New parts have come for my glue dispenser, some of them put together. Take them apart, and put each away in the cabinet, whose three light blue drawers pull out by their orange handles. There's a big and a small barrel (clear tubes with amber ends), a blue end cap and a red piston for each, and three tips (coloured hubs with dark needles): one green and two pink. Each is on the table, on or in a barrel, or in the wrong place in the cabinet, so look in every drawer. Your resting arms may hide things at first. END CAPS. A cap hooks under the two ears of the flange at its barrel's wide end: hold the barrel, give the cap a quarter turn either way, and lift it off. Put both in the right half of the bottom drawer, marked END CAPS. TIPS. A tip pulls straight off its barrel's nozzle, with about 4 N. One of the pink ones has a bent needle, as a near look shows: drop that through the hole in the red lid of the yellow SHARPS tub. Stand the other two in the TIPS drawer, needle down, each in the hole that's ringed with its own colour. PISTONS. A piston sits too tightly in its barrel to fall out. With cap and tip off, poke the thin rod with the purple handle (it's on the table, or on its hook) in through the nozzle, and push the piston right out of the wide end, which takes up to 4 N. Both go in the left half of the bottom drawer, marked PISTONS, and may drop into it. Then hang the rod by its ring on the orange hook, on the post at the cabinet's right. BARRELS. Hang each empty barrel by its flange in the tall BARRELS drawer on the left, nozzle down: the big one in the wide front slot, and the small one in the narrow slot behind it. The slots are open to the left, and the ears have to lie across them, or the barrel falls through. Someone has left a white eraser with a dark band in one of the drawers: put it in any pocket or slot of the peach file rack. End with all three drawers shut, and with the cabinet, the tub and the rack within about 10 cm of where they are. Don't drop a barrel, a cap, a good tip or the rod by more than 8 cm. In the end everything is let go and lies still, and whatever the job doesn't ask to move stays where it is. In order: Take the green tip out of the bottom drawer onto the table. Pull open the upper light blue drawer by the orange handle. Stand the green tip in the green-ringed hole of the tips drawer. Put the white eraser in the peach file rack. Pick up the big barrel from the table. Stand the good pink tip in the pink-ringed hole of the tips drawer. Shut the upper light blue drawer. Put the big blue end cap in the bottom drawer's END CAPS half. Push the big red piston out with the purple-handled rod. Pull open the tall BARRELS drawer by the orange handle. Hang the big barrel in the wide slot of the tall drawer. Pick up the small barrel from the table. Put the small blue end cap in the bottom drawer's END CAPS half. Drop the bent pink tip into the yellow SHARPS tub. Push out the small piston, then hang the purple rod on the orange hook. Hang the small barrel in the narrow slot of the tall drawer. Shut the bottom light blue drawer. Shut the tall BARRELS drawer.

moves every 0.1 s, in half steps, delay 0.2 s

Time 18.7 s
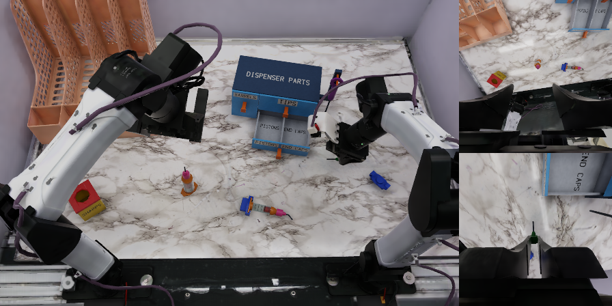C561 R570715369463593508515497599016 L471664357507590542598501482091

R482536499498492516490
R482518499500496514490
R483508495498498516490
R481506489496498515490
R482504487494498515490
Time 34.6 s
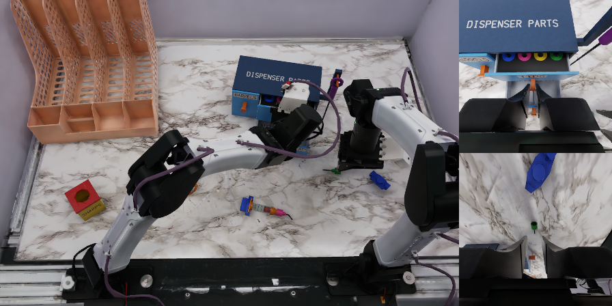C561 R574715364517598496479500402035 L538709393518548586598501479014

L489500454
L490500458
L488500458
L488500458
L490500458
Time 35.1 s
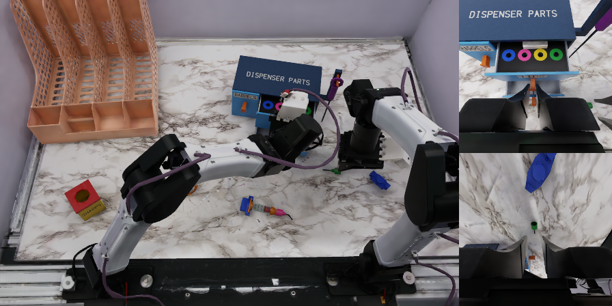C561 R574715364517598496479500402035 L537709387518548586598501479014

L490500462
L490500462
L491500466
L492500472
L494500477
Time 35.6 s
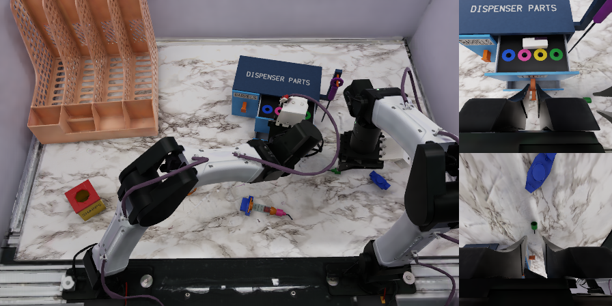C561 R574715364517598496479500402035 L537709384518548586598501479014

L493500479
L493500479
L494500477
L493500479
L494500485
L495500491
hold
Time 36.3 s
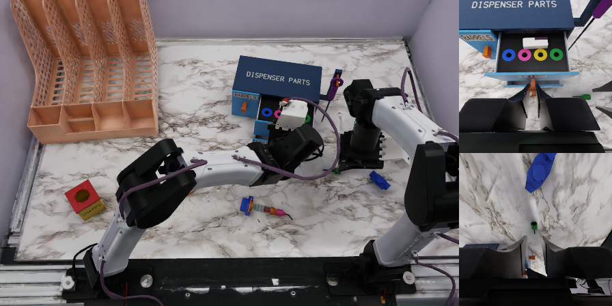C561 R574715364517598496479500402035 L536709381517548586598501480014

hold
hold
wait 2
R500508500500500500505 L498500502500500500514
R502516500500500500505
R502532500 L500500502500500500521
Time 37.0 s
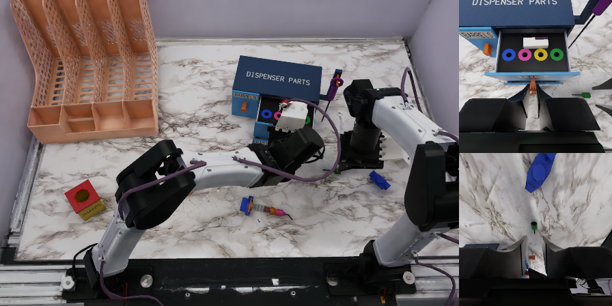C561 R574715364517598496479500402035 L536709380517549586598501480014

R504546503 L501494506500500498509
R503552507500498500491 L500484500503498496506
R503554509500500500491 L497478491
R504546511500500500493 L495450481501498496534
R505538509 L494424473500498498534
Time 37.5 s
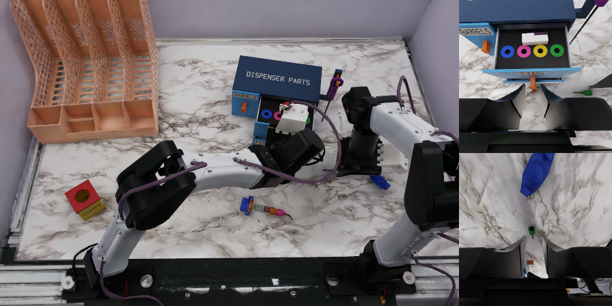C561 R574720362517598496479500402035 L536710379517550585598502479034

R505524509 L493434481500496498524
R503518507 L501424506
R503514505 L507416533500494498500
R504514501 L507414544500492498500
R504514499 L510424562498492500500
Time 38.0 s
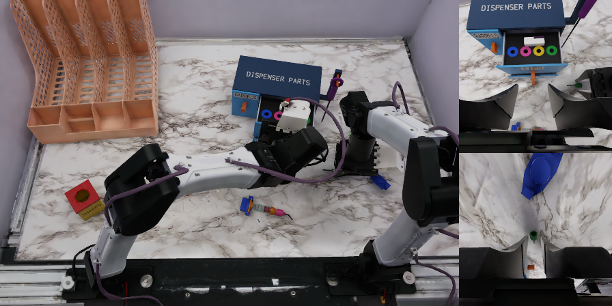C561 R574724364517599498480501402031 L535700374518552584598501478068

R504514499 L508452576493492505500
R504512499 L508482578489494508500
R502506498 L510528577486496514500
L508562562483498518500
L510572552485500516500
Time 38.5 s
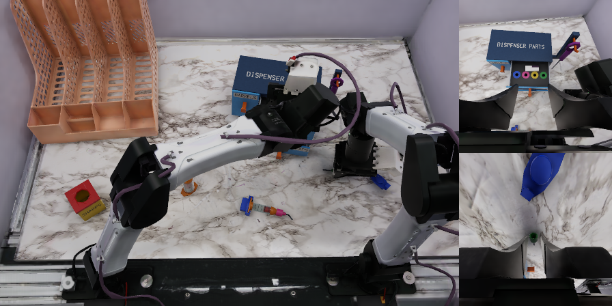C561 R574726364517598496480500402031 L539679385518549585598494482068

L511566546488500514500
L510552542492500511500
L509536536495500507500
L505534531497500506500
L504538529497500506500
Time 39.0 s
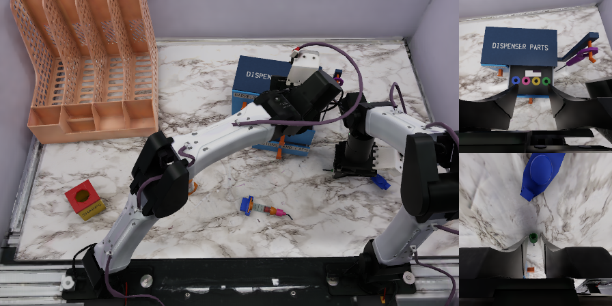C561 R574726364517598496480500402031 L540686393514556582599498484068

L506542529497500506500
L507544531497500506500
L509544534499500506500
L507540531
L506534527
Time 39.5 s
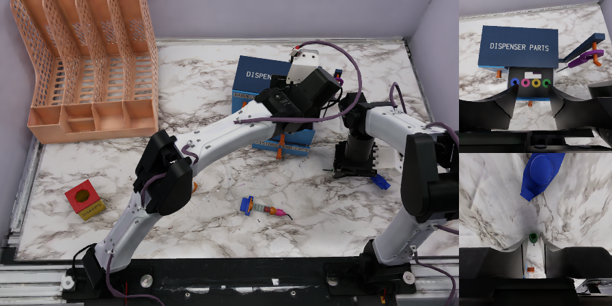C561 R574726364517598496480500402031 L541688394514557581599498484068

L506528525
L506524525
L506524525
L504524523
L504516515
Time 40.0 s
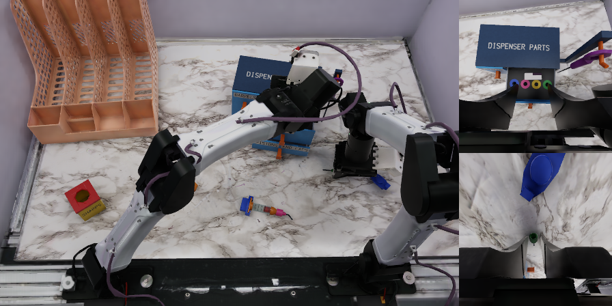C561 R574726364517598496480500402031 L541691396514558581599499484068

L505502507
L508488501
L506484501
L504490499
L501498496
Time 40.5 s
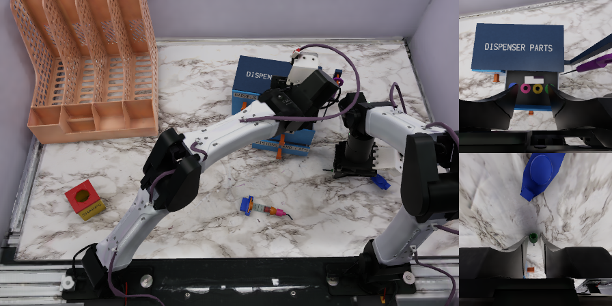C561 R574726364517598496480500402031 L541694398512558581599501484068

L501498496
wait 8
R502500500
R506500501500502498500
R504500501
R504500503
hold
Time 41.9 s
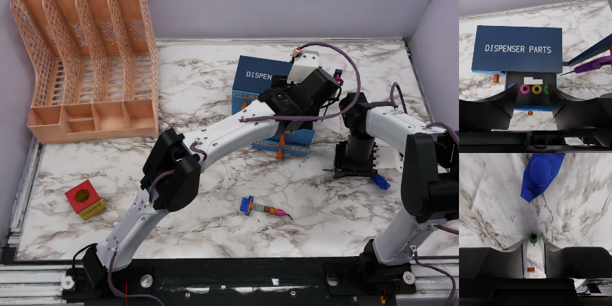C561 R574726364517598496480500402031 L541693399513557581599501484068

hold
R502500502500500498490
R502500502500500498490
R502500502500500498493
hold
hold
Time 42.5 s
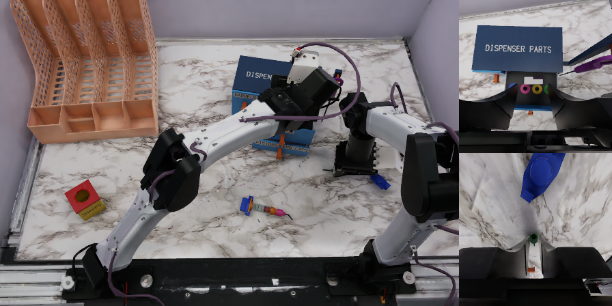C561 R575726364517598496480500402022 L541693399513558581599501484068

hold
R502500502500500498493
R502500502500500500493
R502500502500500500494
hold
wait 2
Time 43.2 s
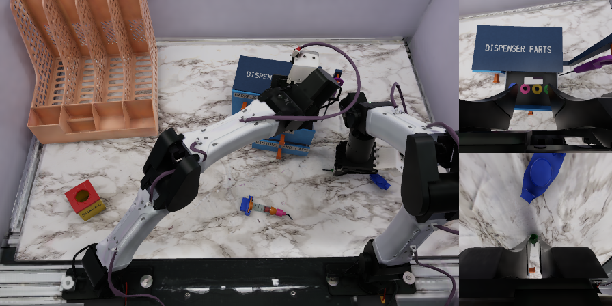C561 R575726364517598496480500402017 L541693399513558581599501484068

R502500502500500500484
R502500502500500500484
R502500502500500500485
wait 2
R500492500
R500484498
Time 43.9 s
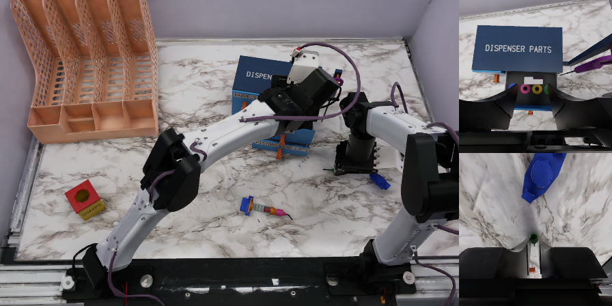C561 R575726364517598496479500402016 L541693399513558581599501484068

R498460498
R496440497
R496434497
R495436493
R496454489
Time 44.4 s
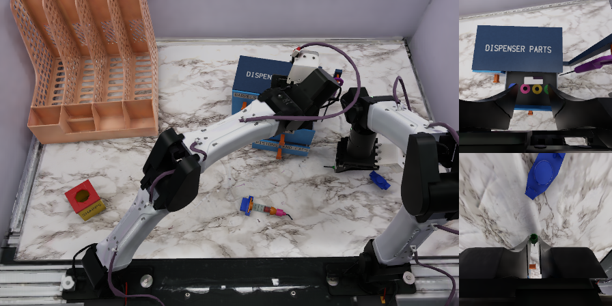C561 R575722365517598495479499402016 L541693399513558581599501484068

R496472487
R498484490
R497488493
R496488497
R494488499
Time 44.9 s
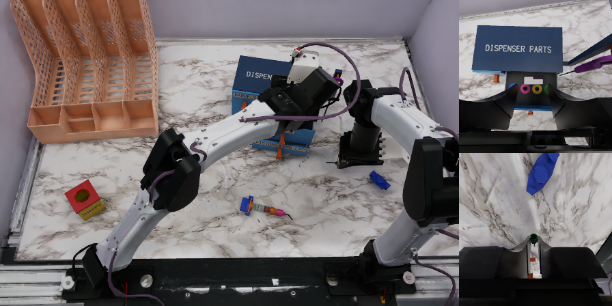C561 R575716364517598494479498402016 L541693399513558581599501484068

R496488499
R498492500
hold
hold
hold
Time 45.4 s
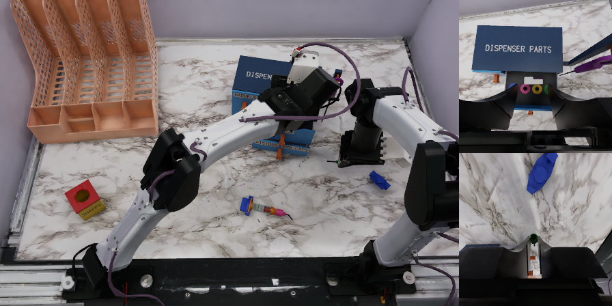C561 R575714364517598496479500402016 L541693399513558581599501484068

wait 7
L501508504
L503516509
L504524513
L506532515
L508538515
L505544517
L503552517
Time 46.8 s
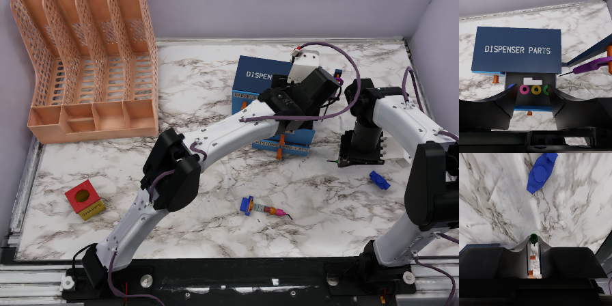C561 R575714364517598496479500402017 L542693399513557581599499484068

L503560517495502505500
L503566517495502505500
L504564513495502507500
L503560509495502507500
L503556507495504507500
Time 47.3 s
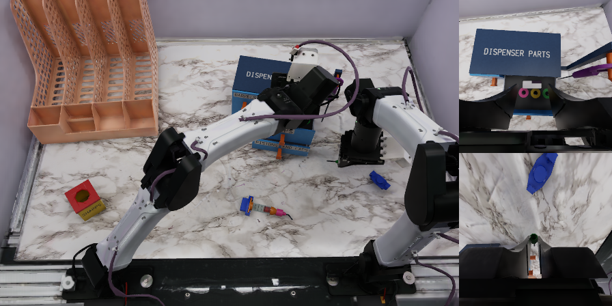C561 R575714364517598496479500402017 L542693401514555582599498485068

L501552504495504507500
L501552504495504507500
L499554504494504509500
L498552502494502509500
L496546499494502509500
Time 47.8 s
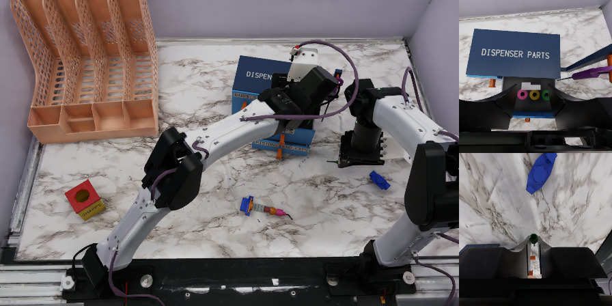C561 R575715364517598496479500402017 L543694402515555582599497485068

L496530497495502507500
L498506498
L500490500
L498488500
L498488500
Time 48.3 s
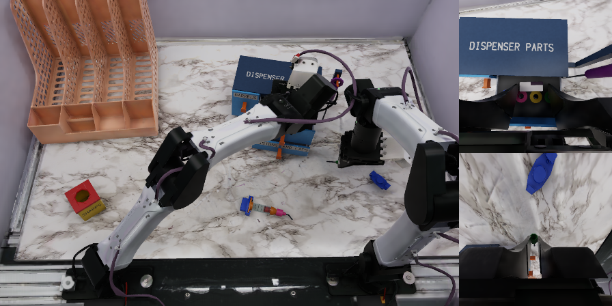C561 R575715364517598496479500402017 L543702402513558580599501483068

L498488500
L498488500
L498488500
L500488500
L500488500
L500488500
L502488502
L502486502
L502488502
L502490502
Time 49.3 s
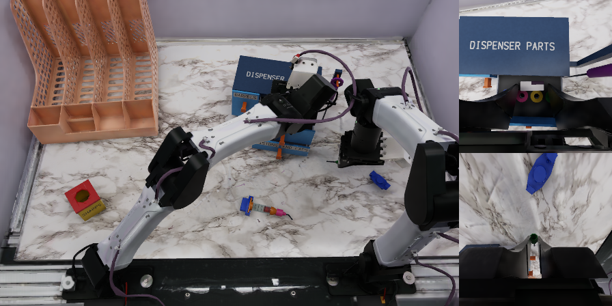C561 R575715364517598496479500402017 L542702402513559580599502483068

L502492500502500498460
L502492500502500498460
L500494500502500498460
L500494500500500498460
L502494500500500498460
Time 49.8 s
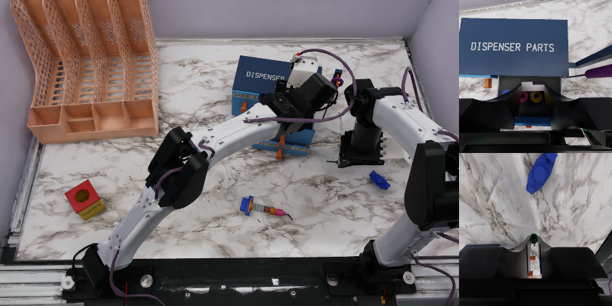C561 R575715364517598496479500402017 L542702402513558580599501483050

L502494500500500498460
L500490500
L500484498
L499474494
L499460492
L497446483
L496434477
L494440475
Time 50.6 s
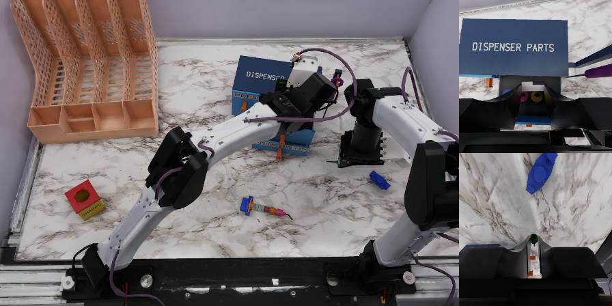C561 R575715364517598496479500402017 L542700402513559580599501483050

L494446477
L497462479
L501476482
L502486484
L502488486
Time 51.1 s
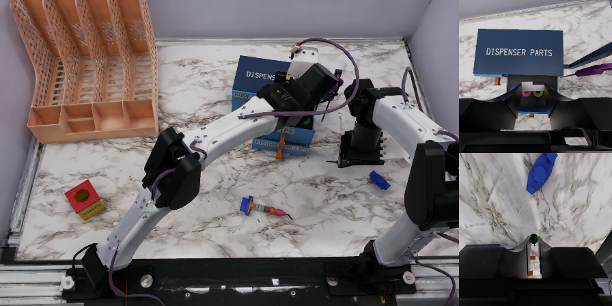C561 R575715364517598496479500402017 L541693401513558580599501483050

L504486486
L504486486
L504484488
L503484494
L500486500
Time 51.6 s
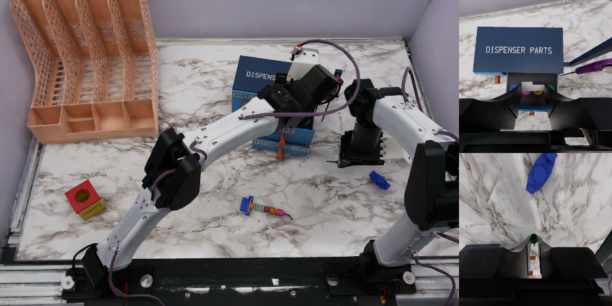C561 R575715364517598496479500402017 L541693399513559580599502483050

L495490503
L495498503
L495502503
L495506503
L497508504
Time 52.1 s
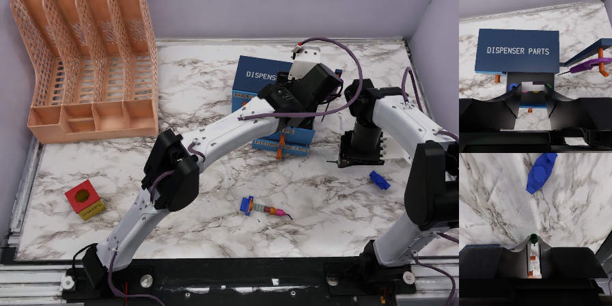C561 R575715364517598496479500402017 L542690398514558580599500483050

L498508502
L498508502
L498508502
L500508502
L500508500
L500508500
R497488504503496496490 L483504493
R495476507505490495490 L465498488500498502490
R490458515510482489490 L439492478
R489440520514476486490 L424472478503496496490
R489426529517472484490 L420458481503494492490
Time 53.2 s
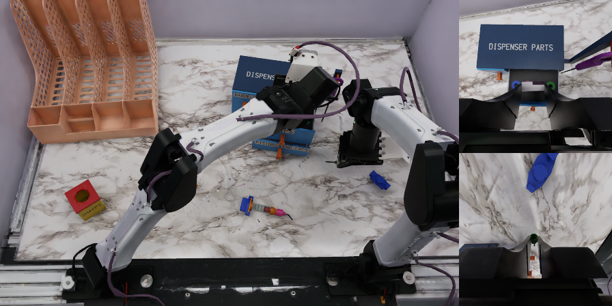C561 R574715364518598496481500402017 L538692396512560579599503484050

R491418529519470485490 L419456489506494491490
R494416527519470483490 L420472492503494492490
R494416523519468481490 L415494489501494496490
R499432516515476484490 L442506493
R499434518515478484490 L444510497
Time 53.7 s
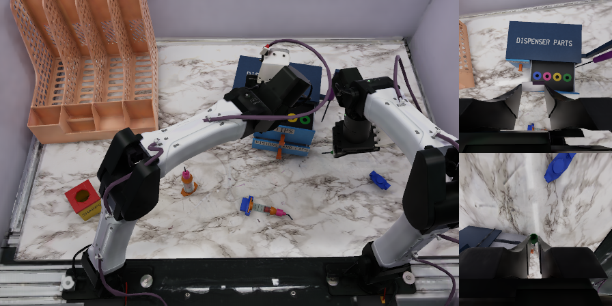C561 R570706368525596507497508400017 L521685392509559580599502488050

R501434518515478484490 L441510499501500496490
R496426524517474482490 L424518494498500498490
R497436520516478486490 L442510497
R499438520517478484490 L445506500499502496490
R499438520517478482490 L447512500
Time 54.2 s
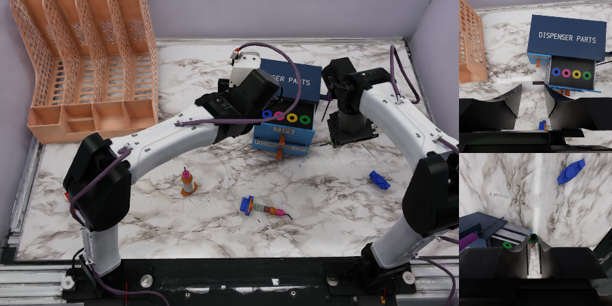C561 R568698372531593517512514402017 L505686390504560580600502494050

R496430526519476481490 L430528497496504499490
R498436524519480485490 L445526500
R501438522517480482490 L447522502496504499490
R501440522517480480490 L447522502496504497490
R494432527520476479490 L432530497496504499490
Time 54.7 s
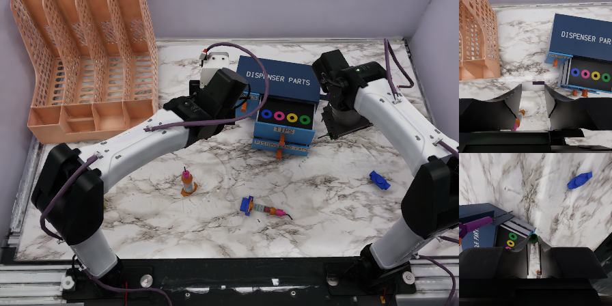C561 R566693374536590526526518405017 L491686390501560580600501499050

R496440526519480483490 L445526500496504499490
R498442526519480483490 L447524504498506500490
R498442528520480479490 L449526504498508498490
R493436533522476477490 L435536502496506499490
R493440533521480481490 L449530502496506499490
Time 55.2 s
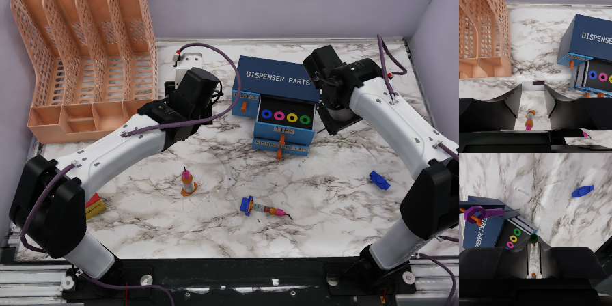C561 R564687377540584535539519410017 L477688390498560580600501502050

R494442538521482481490 L452526509496506499490
R494442540523482479490 L452530509496508499490
R487438545526478476490 L436540508496508499490
R490448541523484479490 L448538506496506499490
R489446543523484479490 L455538513498508498490
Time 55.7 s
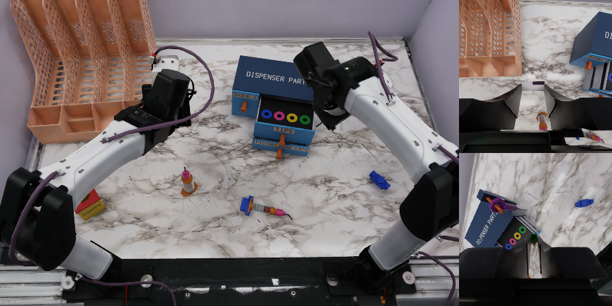C561 R561682380544577546552520417017 L463691391495561579600501506050

R489446547524484477490 L460540520498510498490
R484442550526482474490 L448550524498510498490
R477440555529478468490 L438560531496506499490
R475438559532478465490 L446566536498508500490
R481442554529482470490 L470560534498510498490
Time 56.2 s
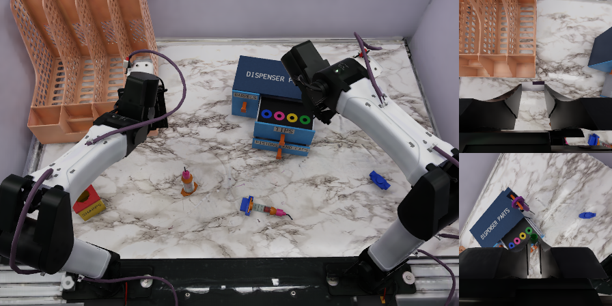C561 R558678384547568557564518426017 L448697393491562578599501511050

R484452550532484466490 L485564530496512499490
R487462546533486461490 L494560523494512499490
R492490539535486455490 L503546519496512497490
R495508532538488451490 L506542511496512497490
R502520527539492458490 L509536506496512499490
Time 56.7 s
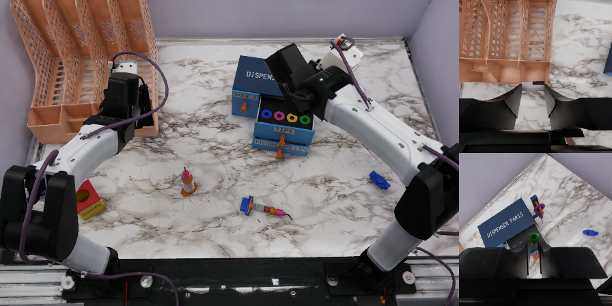C561 R553675390549551571577512438017 L439702398489562578599501513050

R504504525542496466490 L512536504494512499490
R500484526544500479490 L510538502494510499490
R500462526540504490490 L510538502494510499490
R498462524535504497490 L508536499494508499490
R499470520528506500490 L506524499496506499490
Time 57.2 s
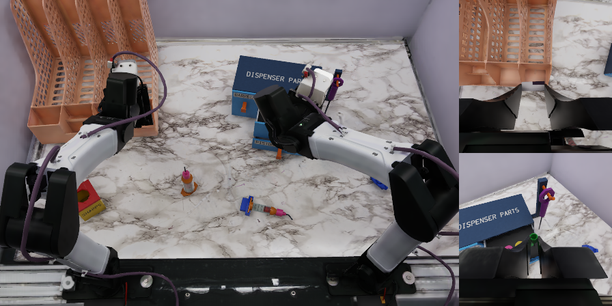C561 R552689391553529580584494446017 L439703399491561578599501511050

R500486512520504499490 L504506503
R500494510516504499490 L501496504
R499498508512504498490 L500496502
R499498508512504500490
R499498508510504500490
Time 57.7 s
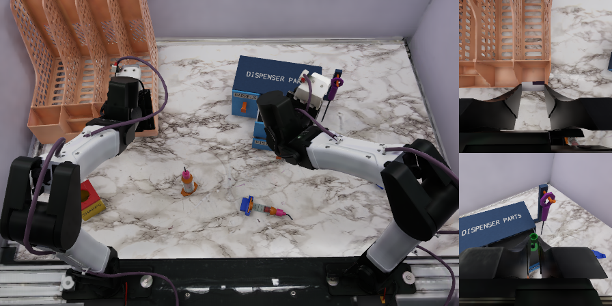C561 R552689393554519582584497445017 L440707399494563577600501507050

R499498506510504502490
R499498506508504501490
R499494504508502503490
R501490504508502503490
R501488504508502503490
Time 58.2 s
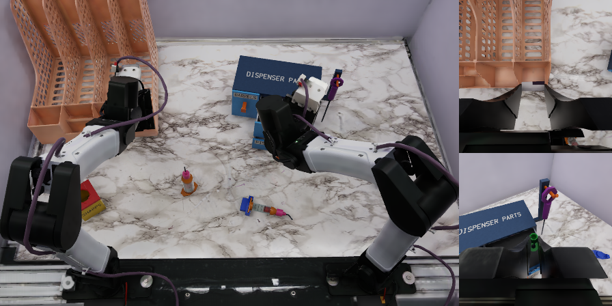C561 R552692394555517582583497445017 L440707399494563578600500507050

R499486504508502503490
R499486504506502501490
R501486504506502501490
R501488504
R502490502
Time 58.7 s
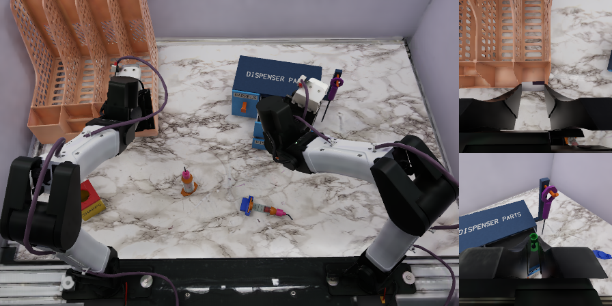C561 R552692394555517582583498445017 L440707399494563578600500507050

R502494500
hold
hold
hold
hold
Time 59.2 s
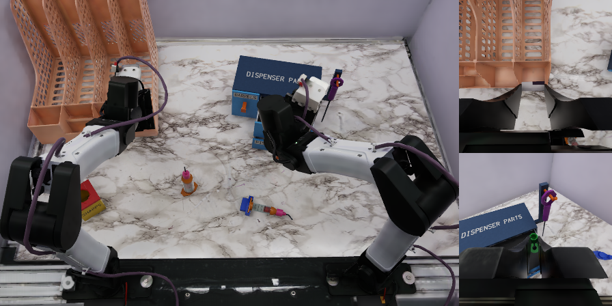C561 R552690394555515582583500444017 L440707399494563578600500507050

R500502500
R500504500
R498512502
R498516502
R498516502
R498520502
R498522502
R497520504
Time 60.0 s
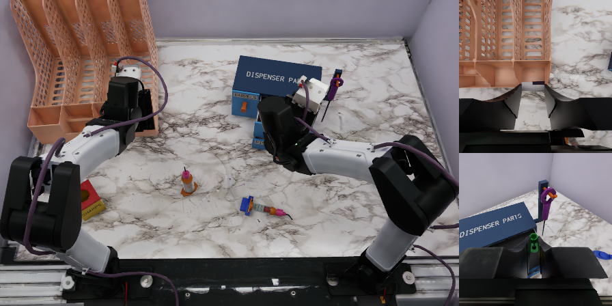C561 R552692394555515582583500444017 L440707398494563577600501507050

R497520504
R497518504
R498514502
R498510502
R498508502
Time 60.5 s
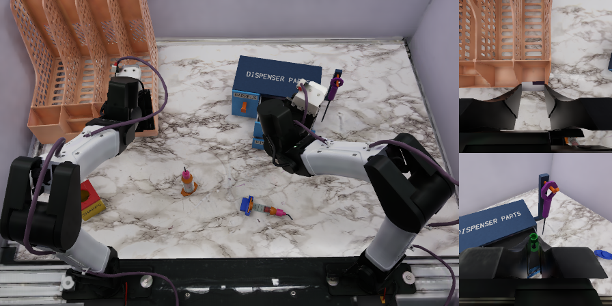C561 R552694394555515582583500444017 L440707398494563577600501507050

R498508502
R498508502
R498506502
R500504502
hold
hold
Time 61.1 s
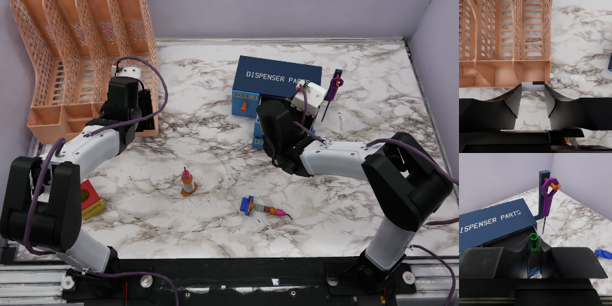C561 R552695394555515582583499444017 L440707398494563577600501507050

hold
R498502502
hold
R498504500
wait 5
R498500500500500500514
R498500500500500500508
R498500500500500500507
